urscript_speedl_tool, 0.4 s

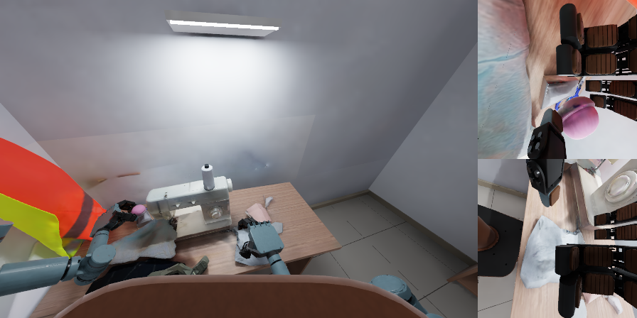R 20 602 279, -39 92 -5, -11 -10 -99, 81, tips -74 -62 116, -96 -155 118, -73 -168 115, -14 -82 62, 5 -92 52. L -555 629 429, 48 82 32, -72 16 67, 58, tips -68 71 109, -85 146 115, -57 146 113, -12 82 59, 8 92 54. Base. Camera 711, 0 55 84, 100 1 0

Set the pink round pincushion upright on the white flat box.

speedl(in_tool([0.000, 0.000, 0.000, 0.00, 0.00, 0.00]), a=5) # right
rq_move(108) # right
set_thumb([0.000, 0.000, 0.000]) # right
set_index([0.000, 0.000, 0.000]) # right
set_middle([0.000, 0.000, 0.000]) # right
set_ring([0.000, 0.000, 0.000]) # right
set_little([0.000, 0.000, 0.000]) # right
speedl(in_tool([0.018, 0.009, 0.027, 0.00, 0.00, 0.00]), a=5) # left
rq_move(158) # left
set_thumb([0.000, 0.000, 0.000]) # left
set_index([0.000, 0.000, 0.000]) # left
set_middle([0.000, 0.000, 0.000]) # left
set_ring([0.000, 0.000, 0.000]) # left
set_little([0.000, 0.000, 0.000]) # left
set_base([0.000, 0.000, 0.000])
